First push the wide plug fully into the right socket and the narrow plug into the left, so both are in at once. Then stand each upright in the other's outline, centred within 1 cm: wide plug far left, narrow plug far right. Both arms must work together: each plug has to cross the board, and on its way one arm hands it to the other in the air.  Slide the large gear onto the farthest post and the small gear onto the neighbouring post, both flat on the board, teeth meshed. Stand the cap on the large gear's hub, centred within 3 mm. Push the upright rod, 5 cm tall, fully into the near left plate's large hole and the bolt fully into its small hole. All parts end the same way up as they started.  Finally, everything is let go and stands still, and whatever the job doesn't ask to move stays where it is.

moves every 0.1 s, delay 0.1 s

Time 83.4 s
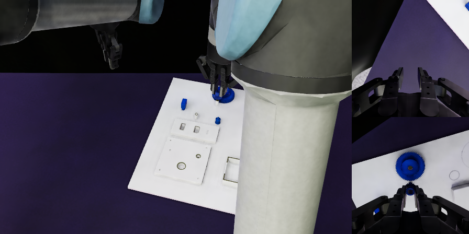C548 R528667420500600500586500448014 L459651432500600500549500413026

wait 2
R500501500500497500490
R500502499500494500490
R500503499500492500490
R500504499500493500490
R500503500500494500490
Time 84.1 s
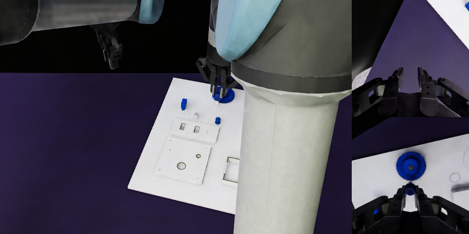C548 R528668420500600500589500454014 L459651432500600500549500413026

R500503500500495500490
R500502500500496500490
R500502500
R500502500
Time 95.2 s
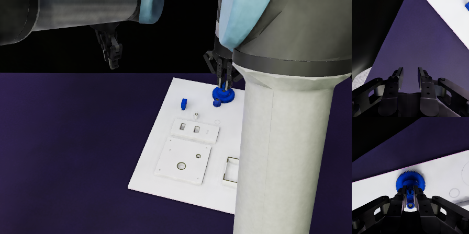C548 R533669429500600500586500448012 L459651432500600500549500413026

R500504499
R500502499
hold
R500501500500500500515
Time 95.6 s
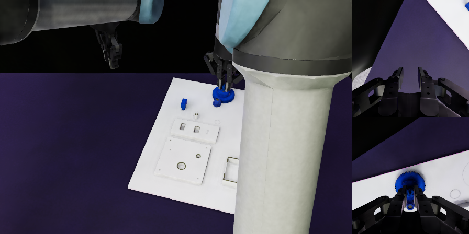C548 R533670429500600500586500448012 L459651432500600500549500413026

R500501500500500500515
R500500500500500500515
R500500500500500500507
R500494500
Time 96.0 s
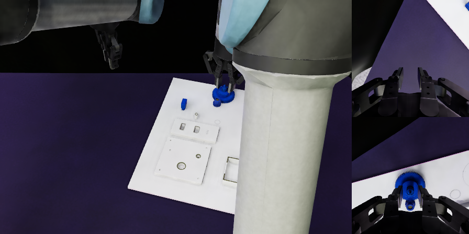C548 R533670429500600500586500448027 L459651432500600500549500413026

R500488500
R500483500500500500505
R500482501500500500505
R500487501500500500505
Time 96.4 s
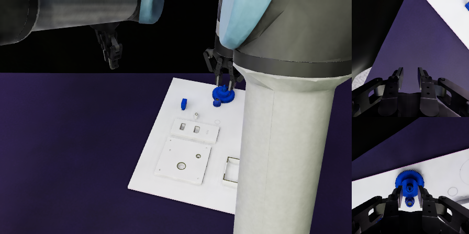C548 R533667428500600499586499448029 L459651432500600500549500413026

R500491502
R500495502
R500495502
R500496501
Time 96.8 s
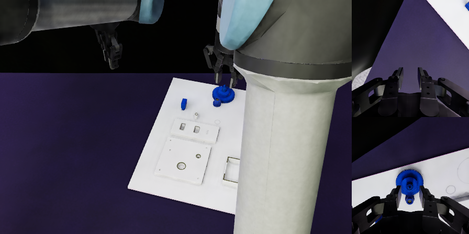C548 R533666428500600499586499448032 L459651432500600500549500413026

R500496501
R500497501
R500498501
hold
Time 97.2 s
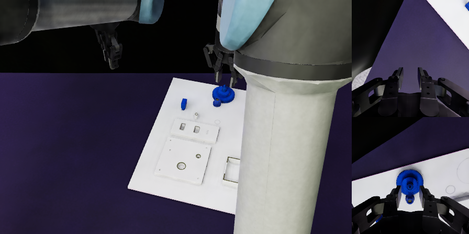C548 R533665429500600499586499448032 L459651432500600500549500413026

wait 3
R503498494501499500500
R510495479500496500500
R520492457500492500500
R526491437500489500500
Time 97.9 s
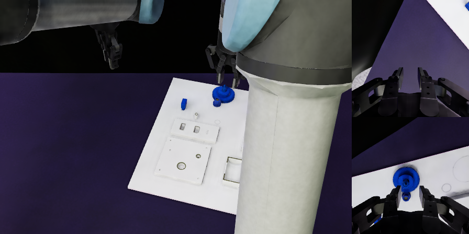C548 R535664424500600500587500451032 L459651432500600500549500413026

R528493424500487500500
R525497419500486500500
R519502423500486500500
R513505436500489500500
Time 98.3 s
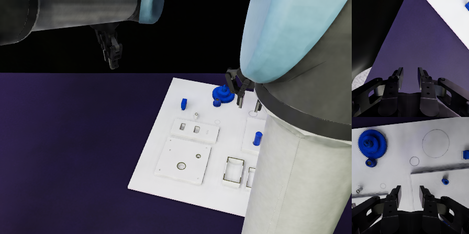C548 R545661398500600500594500466032 L459651432500600500549500413026

R507505458500493500500
R503503480500497500500
R501502494
hold
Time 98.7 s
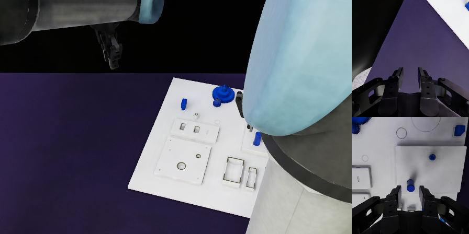C548 R548662384500600500596500474032 L459651432500600500549500413026

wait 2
R500505500
R500509500
R500513500
R500514499
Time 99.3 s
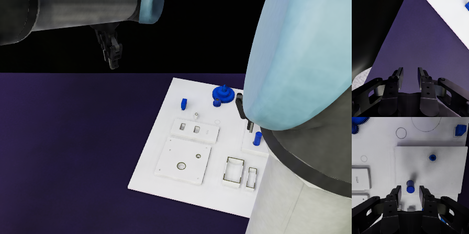C548 R549664385500600500597500474032 L459651432500600500549500413026

R500514499
R500513499
R500510500
R500507500
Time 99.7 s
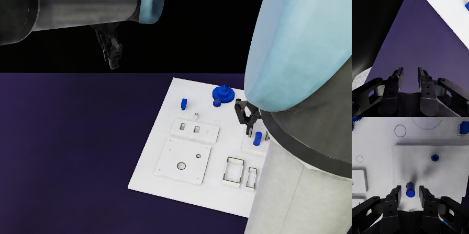C548 R549668384500600500597500474032 L459651432500600500549500413026

R500506499
R500504499
R500503499
hold
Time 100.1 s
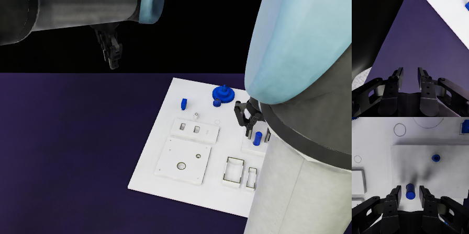C548 R549669384500600500597500474032 L459651432500600500549500413026

R500501500
R500500500500500500468
R500500500500500500468
R500499500500500500469
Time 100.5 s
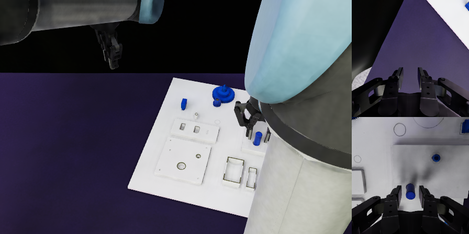C548 R549669384500600500597500474023 L459651432500600500549500413026

R500499500500500500484
R500499500500500500485
R500498500500500500485
R500496500500500500485
R500494500
R500494500
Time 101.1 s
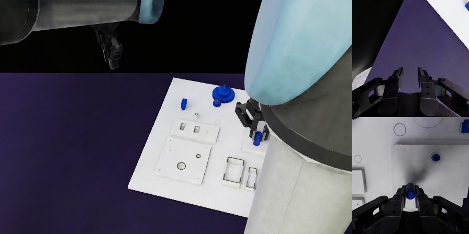C548 R549669384500600500597500474015 L459651432500600500549500413026

R500493500
R500492500
R500491500
R500487501
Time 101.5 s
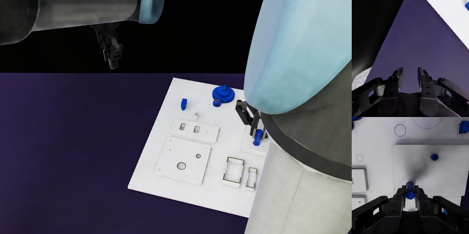C548 R549667384500600500597500474015 L459651432500600500549500413026

R500484501
R500487501
R500494501
R500498501
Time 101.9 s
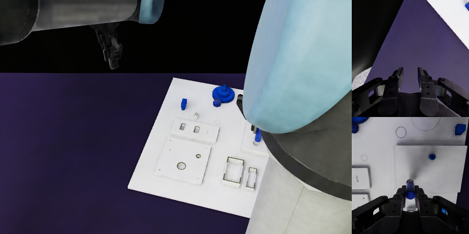C548 R549663384500600500597500474015 L459651432500600500549500413026

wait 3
R489500500
R462502496
R427504489
R402507478
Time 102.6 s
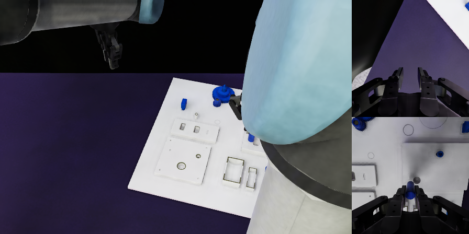C548 R541663383500600500596500474015 L459651432500600500549500413026

R396509467
R409509463
R438507470
R472504484
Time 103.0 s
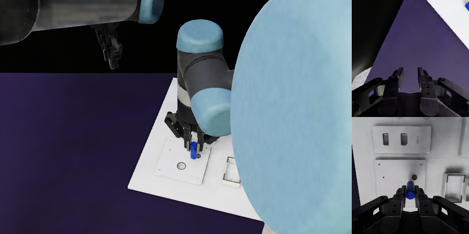C548 R507665371500600501597500474015 L459651432500600500549500413026

R493503495
R500502499
R500502498
R500502499
R500502499
hold
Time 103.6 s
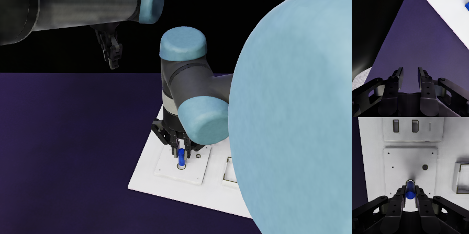C548 R503665369500600500596500474015 L459651432500600500549500413026

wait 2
R500501499
R500502499
R501503499
R501503499
R501503499
R500503500
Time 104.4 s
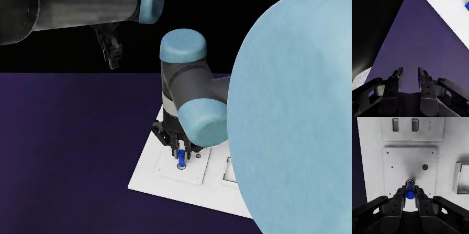C548 R503666368500600500597500474015 L459651432500600500549500413026

R500502500
R500502500
hold
R501502500
R501502500
R500502500
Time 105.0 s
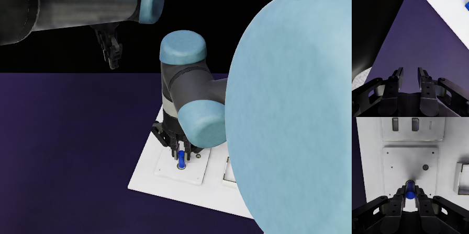C548 R503667368500600500597500474015 L459651432500600500549500413026

R500502500
R500502500
R501502500
R501502500
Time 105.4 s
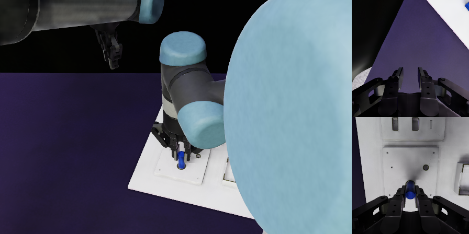C548 R503668368500600500597500474015 L459651432500600500549500413026

R501502500
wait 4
R500502500
R500503500
R500503500
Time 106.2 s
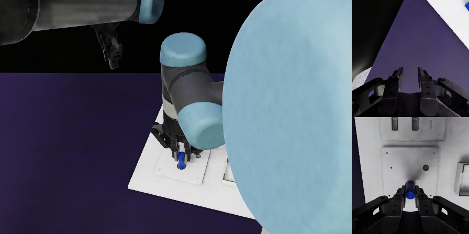C548 R503668368500600500597500474015 L459651432500600500549500413026

R500503500
hold
hold
R500500500499500501514
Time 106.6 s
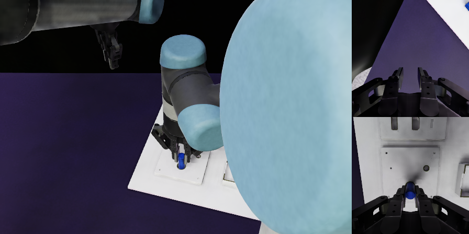C548 R503669369500600500597500474015 L459651432500600500549500413026

R500500500499500501514
R500500500500500500514
R500500500500500500507
R500495500
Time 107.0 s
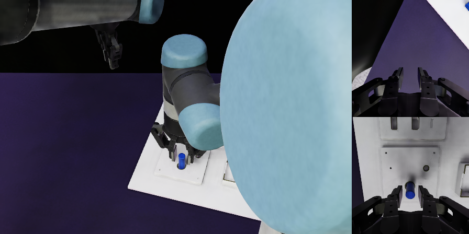C548 R503669369500600500597500474028 L459651432500600500549500413026

R499489500
R499484500
R499484501
R500484501
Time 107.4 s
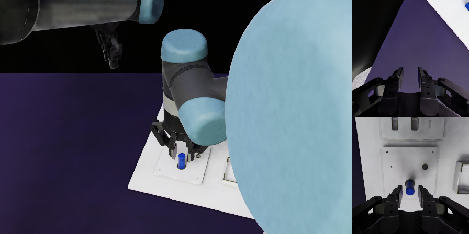C548 R503666368500600499597500474028 L459651432500600500549500413026

R500483502
R500488501
R499493501
R499498501
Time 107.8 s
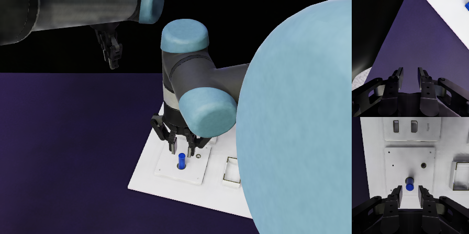C548 R503662368500600499597500474028 L459651432500600500549500413026

R499498501
R500498501
R500498501
R500498501
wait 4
R506500505
R526503520
R554506537
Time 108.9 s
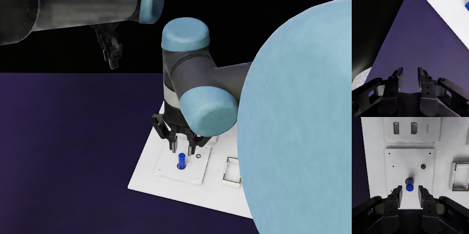C548 R504662370500600499597500474028 L459651432500600500549500413026

R582509549
R601511550
R611512543
R608512531501500499500
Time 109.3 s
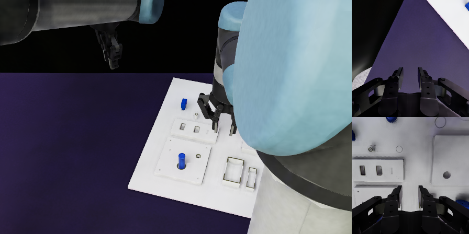C548 R533664387500600499597500474028 L459651432500600500549500413026

R592511519
R562508509
R529505503
R508502501
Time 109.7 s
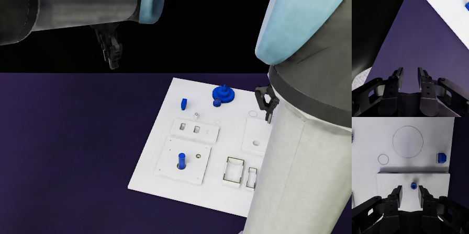C548 R562667395500600501597500474028 L459651432500600500549500413026

R500502500
R500502500
R500503499
R500502500
R500502500
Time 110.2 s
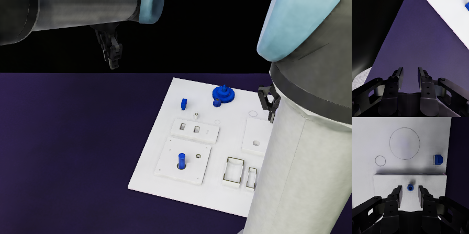C548 R563667395500600501597500474028 L459651432500600500549500413026

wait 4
R500504499
R500508499
R500511500
R500512500
R500508500
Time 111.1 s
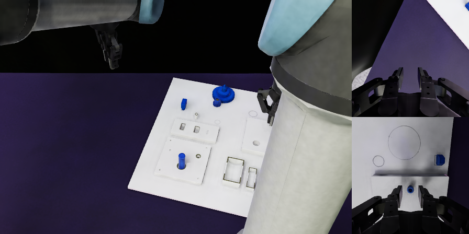C548 R563670395501600500597500474028 L459651432500600500549500413026

R500506499
R500503500
R500503500
hold
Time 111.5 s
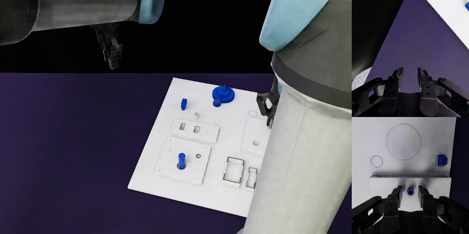C548 R563672395500600500597500474028 L459651432500600500549500413026

R500500500
R500499500
R500499500500500500472
R500499500500500500472
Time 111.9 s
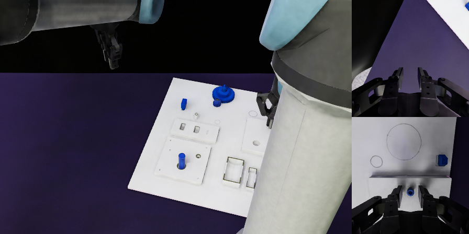C548 R563672395500600500597500474028 L459651432500600500549500413026

R500498500500500500473
R500498500500500500488
R500498500500500500489
R501498500500500500489
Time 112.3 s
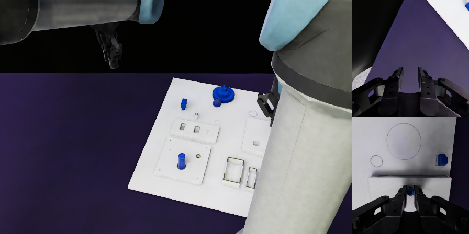C548 R563672395500600500597500474011 L459651432500600500549500413026

R501496500500500500489
R500495500
R500494500
R500494501
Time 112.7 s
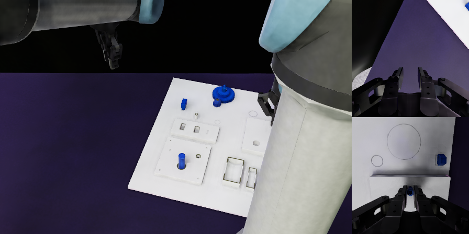C548 R563671395500600500597500474011 L459651432500600500549500413026

R500494501
R500494501
R500491500
R501488500
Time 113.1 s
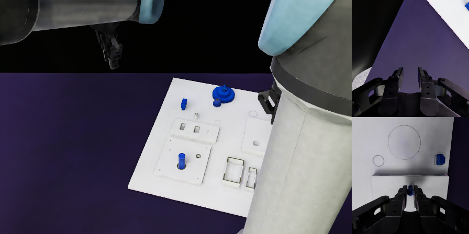C548 R563669395500600500597500474011 L459651432500600500549500413026

R501485501
R501484501
R500489501
R500495500
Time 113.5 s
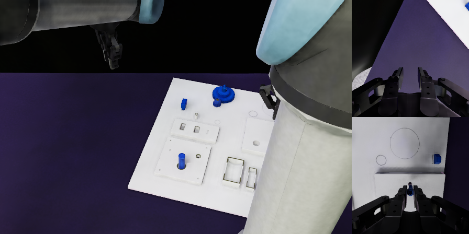C548 R563665395500600500597500474011 L459651432500600500549500413026

hold
hold
R488500499
R457503494
R417507484
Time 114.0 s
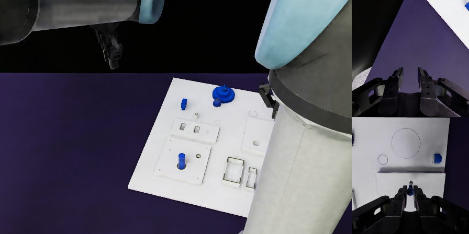C548 R560664395500600500597500474011 L459651432500600500549500413026

R390509471
R386510459
R403508455
R435506465
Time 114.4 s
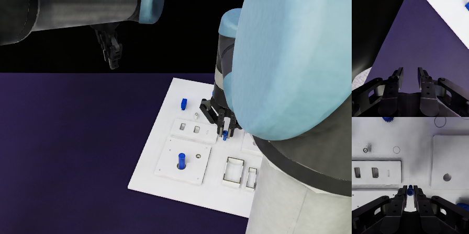C548 R525667383501600500597500474011 L459651432500600500549500413026

R470503482
R493501495
hold
hold
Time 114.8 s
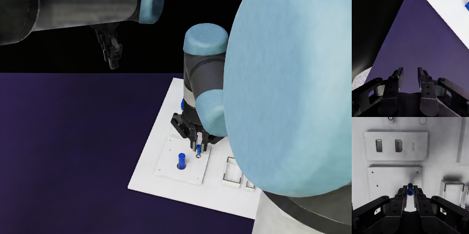C548 R513668376501600500597499474011 L459651432500600500549500413026

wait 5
R500501500
R500502500
R500503500
R500504499
R500503499
R500503499
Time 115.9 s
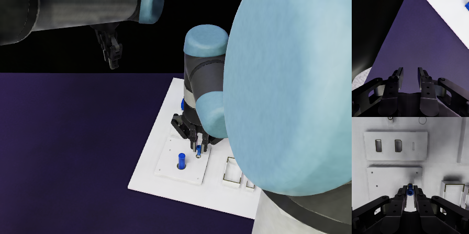C548 R513669375500600501597500474011 L459651432500600500549500413026

R500503500
R500503500
R500503500
R500503499
R500503499
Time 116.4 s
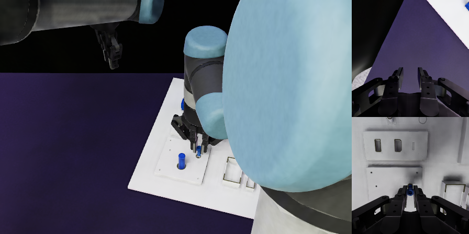C548 R513670375501600500597500474011 L459651432500600500549500413026

R500502500
R500502500
R500502500
R500502500
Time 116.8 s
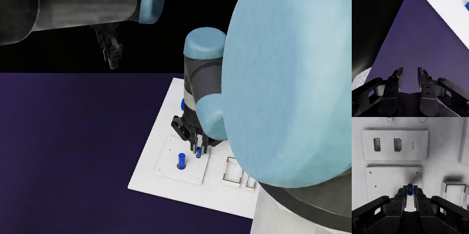C548 R513670375501600500597500474011 L459651432500600500549500413026

R500502500
hold
hold
hold
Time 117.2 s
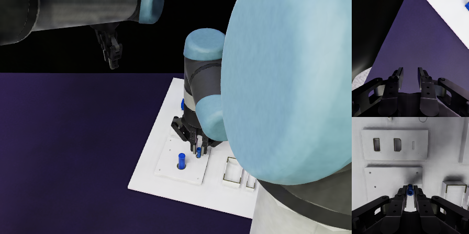C548 R513671375501600500597500474011 L459651432500600500549500413026

hold
hold
R500502500
R500503500
R500504501
R500503501
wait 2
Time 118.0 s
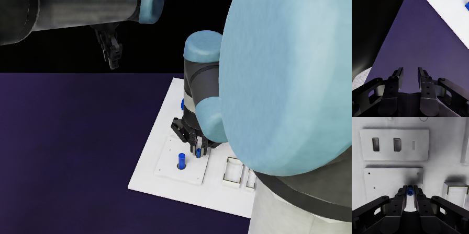C548 R513672375500600500597500474011 L459651432500600500549500413026

R500500500500500501514
R500500500500500501514
R500500500500500500514
R500499500500500500506
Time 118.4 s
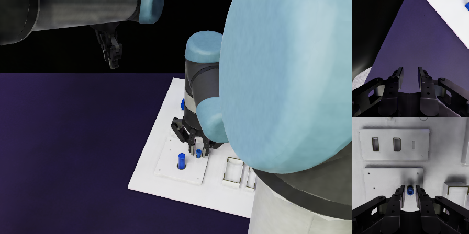C548 R513672375500600500597500474022 L459651432500600500549500413026

R500495500
R499492500
R499489500
R500488501
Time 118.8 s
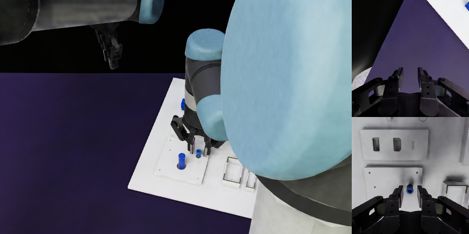C548 R513671375500600500596500474025 L459651432500600500549500413026

R500491501
R500495501
hold
hold
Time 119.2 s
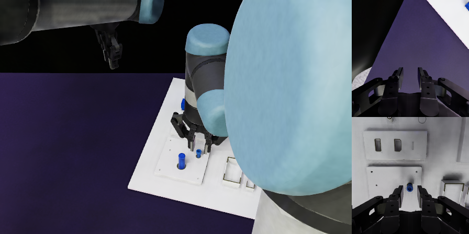C548 R513668375500600500596500474025 L459651432500600500549500413026

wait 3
R502489501502500499500
R511461503507500498500
R521429502513500496500
R529409497517500494500
R528414490517500494500
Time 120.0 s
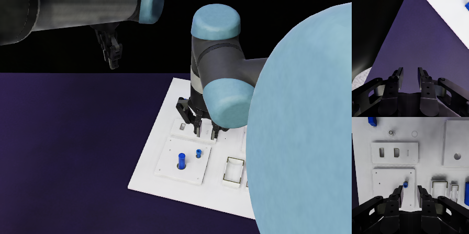C548 R518652376502599510597500474025 L459651432500600500549500413026

R521438490512500495500
R511471494506500498500
R504493498
hold
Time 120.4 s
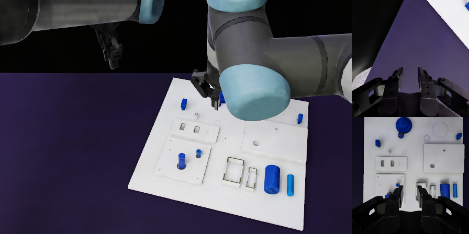C548 R524632374507597524597500474025 L459651432500600500549500413026

hold
hold
hold
hold
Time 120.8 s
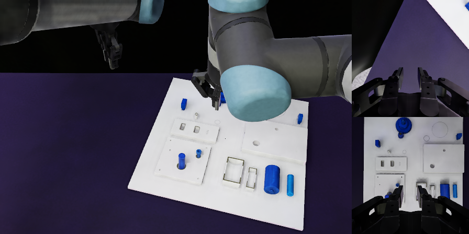C548 R524632374506597524597500474025 L459651432500600500549500413026

hold
hold
hold
hold
